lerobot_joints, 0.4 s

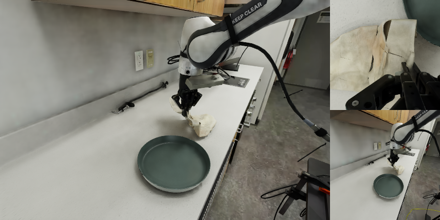R joints 13 28 -12 -99 7 128 24, 669 33 308, 2 0 -100, 43 90 1, 10. Camera 375 552 633, 54 -70 -47, -78 -62 3
{"j1.pos": 13.4, "j2.pos": 28.5, "j3.pos": -12.2, "j4.pos": -99.0, "j5.pos": 6.9, "j6.pos": 128.3, "j7.pos": 24.4, "grip.pos": 11}

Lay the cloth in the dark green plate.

{"j1.pos": 14.7, "j2.pos": 19.9, "j3.pos": -11.4, "j4.pos": -100.9, "j5.pos": 4.3, "j6.pos": 120.8, "j7.pos": 19.0, "grip.pos": 0}
